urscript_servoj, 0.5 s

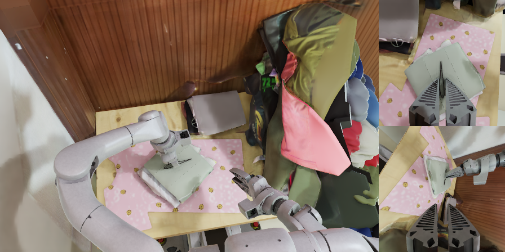R joints -107 -71 -28 -167 -71 -48 40, 348 -84 184, 74 34 -58, 53 24 82, 33. L joints -25 46 111 -107 -51 56 -35, 479 122 88, 3 -17 -98, -99 -16 0, 16. Camera -90 151 1303, 52 -8 -85, -16 -99 -1
servoj([-1.8637, -1.2463, -0.4897, -2.9185, -1.2332, -0.8446, 0.6953]) # right
rq_move(184) # right
servoj([-0.4327, 0.8062, 1.9437, -1.8745, -0.8974, 0.9706, -0.6095]) # left
rq_move(220) # left

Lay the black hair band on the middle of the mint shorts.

servoj([-1.8637, -1.2450, -0.4890, -2.9182, -1.2344, -0.8437, 0.6966]) # right
servoj([-0.5892, 0.9632, 1.9642, -2.0157, -0.8695, 0.9842, -0.7340]) # left
rq_move(194) # left
